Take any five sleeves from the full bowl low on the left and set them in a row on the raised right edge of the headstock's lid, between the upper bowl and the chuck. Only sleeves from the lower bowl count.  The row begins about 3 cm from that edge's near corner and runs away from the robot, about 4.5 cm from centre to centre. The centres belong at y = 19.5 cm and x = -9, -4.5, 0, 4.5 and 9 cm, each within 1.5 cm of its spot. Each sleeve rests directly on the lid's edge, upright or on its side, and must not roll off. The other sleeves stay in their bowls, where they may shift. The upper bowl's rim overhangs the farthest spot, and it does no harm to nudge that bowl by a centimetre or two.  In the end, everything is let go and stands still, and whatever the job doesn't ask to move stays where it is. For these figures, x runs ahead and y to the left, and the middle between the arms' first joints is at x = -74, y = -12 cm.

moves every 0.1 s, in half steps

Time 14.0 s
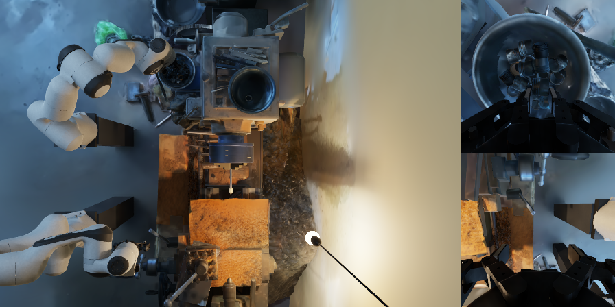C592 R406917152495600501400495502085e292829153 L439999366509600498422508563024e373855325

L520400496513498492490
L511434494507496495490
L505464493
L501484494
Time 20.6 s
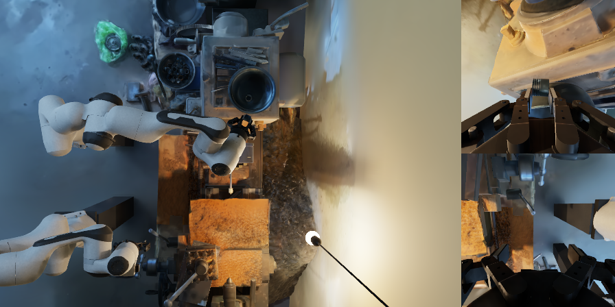C592 R406917152495600501400495502085e292829153 L528905286532572561412500547024e391854279

L537516536
L531514533
L527514536
L525514536
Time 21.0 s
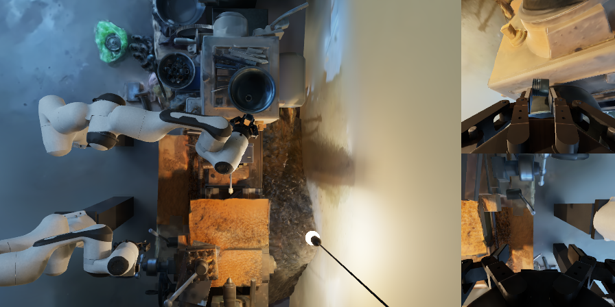C592 R406917152495600501400495502085e292829153 L530907287532573561412499547024e393857279

L523516534
L522518530
L522516528
L521512527
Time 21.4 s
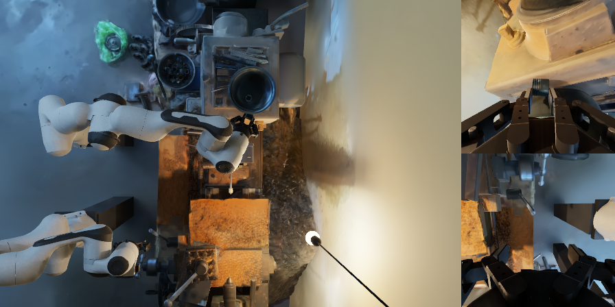C592 R406917152495600501400495502085e292829153 L530909288531573561412499547024e394858279

L521508527
L521508527
L521508527
L521508527
L519508523
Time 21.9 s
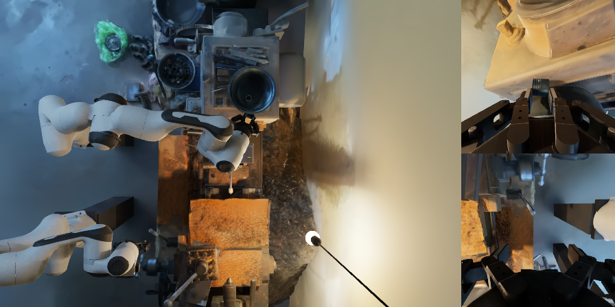C592 R406917152495600501400495502085e292829153 L532909290532571563412498547024e394858279

L513508516
L508508509
L503508504
L500508500
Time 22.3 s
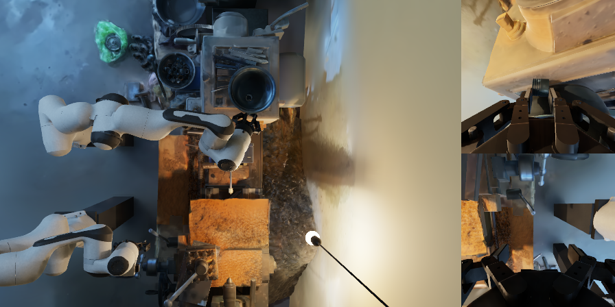C592 R406917152495600501400495502085e292829153 L533909292532570563411499546024e395860279

L500508498
L498508498
L498508498
L498508498
L498506498
L498506498
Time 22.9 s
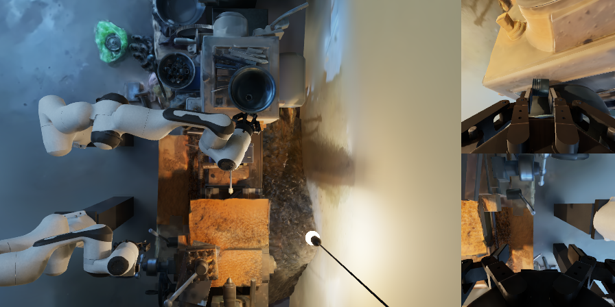C592 R406917152495600501400495502085e292829153 L533909292532571563411499546024e395860280

L498506498
L498506498
L498506498498500500514
L498506498498500500512
L498506498498500500512
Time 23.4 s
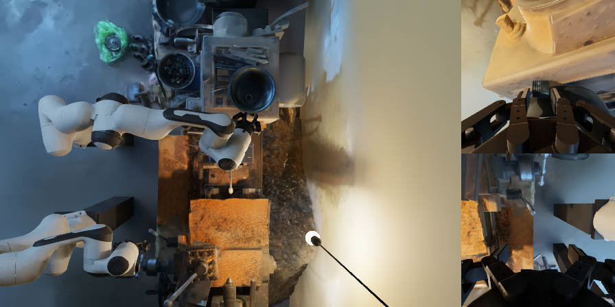C592 R406917152495600501400495502085e292829153 L533911292532571563412499547033e396860280

L498500498500500500505
L497486496
L495476495
L495476497
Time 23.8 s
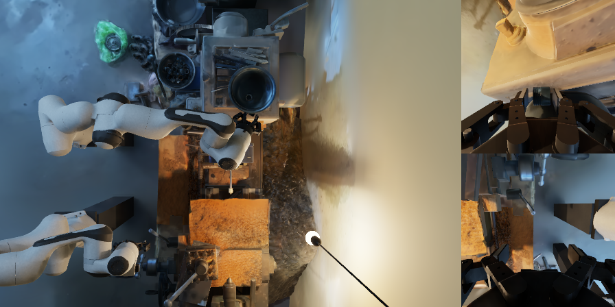C592 R406917152495600501400495502085e292829153 L534912292532572562412499547036e396861280

L496478499
L494486501
L494496501
L494502501
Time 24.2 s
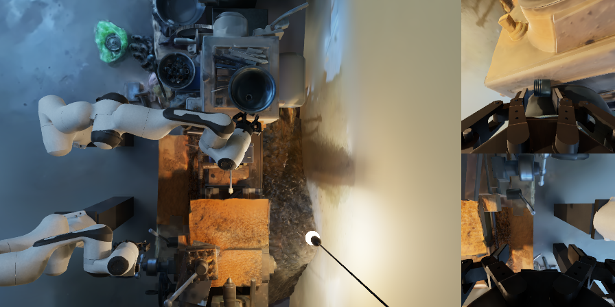C592 R406917152495600501400495502085e292829153 L534909292533571562412500547036e395860280

L488490492
L481472485
L453446478
L426428475
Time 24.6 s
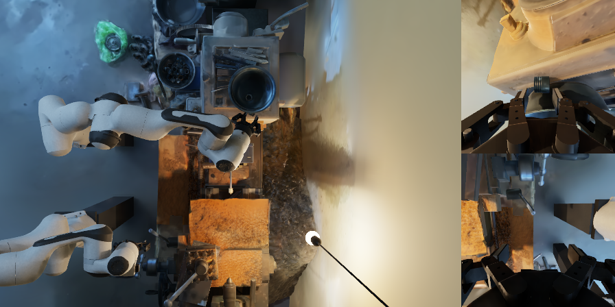C592 R406917152495600501400495502085e292829153 L532906290534570562412500548036e393857280

L401438484499498504506
L386456499497496505506
L377474515495496505500
L402492519495496505500
